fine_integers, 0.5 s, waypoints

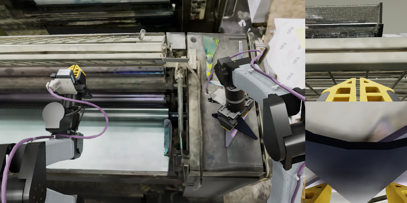R 326 -209 16, -21 -19 -96, 72 -69 -2, 56. L 411 298 209, 99 0 14, 0 -100 0, 0. Camera -5 -6 854, 43 9 -90, 4 -100 -8
32565,-20922,1565,27749,11850,-4131,5635,41093,29827,20917,-20582,10,-23691,0

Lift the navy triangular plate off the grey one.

32736,-20777,1661,27743,11875,-4126,1578,42199,29865,21577,-20357,-26,-23912,0
